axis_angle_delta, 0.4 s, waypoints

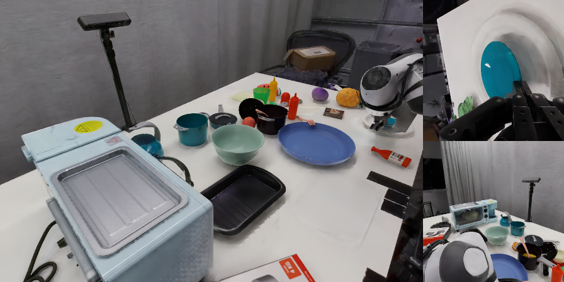R 386 -476 38, -12 -74 -67, 10 66 -75, 4. Camera 312 577 498, 57 -62 -54, -74 -67 -1

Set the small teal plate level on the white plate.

position: 0.4 -0.2 -0.3; rotation: -0.94 -0.32 0.07 0.5; gripper: 0.0
